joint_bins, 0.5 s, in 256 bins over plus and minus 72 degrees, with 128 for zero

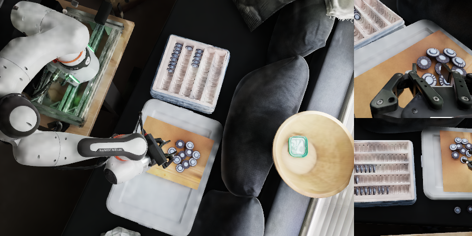R joints -93 73 45 -124 -3 162 65, 475 -183 -111, 47 58 -66, 78 -62 1, 53. Camera 553 -318 1200, -7 20 -98, 94 34 0

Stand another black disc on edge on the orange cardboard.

129 128 128 127 126 130 128 156
